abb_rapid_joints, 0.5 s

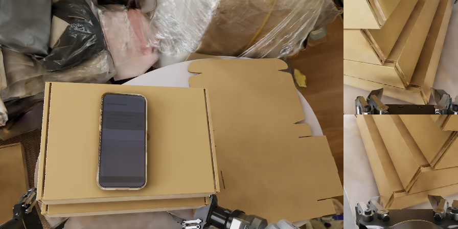R joints -90 61 -3 101 -25 -7 -16, 221 -3 31, 44 59 -68, 90 -35 27, 79. L joints 95 -34 -12 -86 1 -26 19, 228 284 31, 43 -60 -67, -90 -34 -27, 81. Camera 158 211 858, 33 -25 -91, -9 -97 23
T_ROB_R: MoveAbsJ [-89.6,60.9,-2.8,100.5,-25.1,-7.3,-15.6], vmax, fine, tool0;
T_ROB_R: g_MoveTo 78.8;
T_ROB_L: MoveAbsJ [95.3,-34.2,-12.0,-86.0,0.8,-25.7,19.3], vmax, fine, tool0;
T_ROB_L: g_MoveTo 81.1;

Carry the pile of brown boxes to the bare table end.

T_ROB_R: MoveAbsJ [-91.3,58.3,-0.3,102.4,-22.6,-6.8,-16.8], vmax, fine, tool0;
T_ROB_R: g_MoveTo 87.8;
T_ROB_L: MoveAbsJ [96.9,-31.3,-13.3,-86.1,-2.1,-26.1,20.9], vmax, fine, tool0;
T_ROB_L: g_MoveTo 87.8;
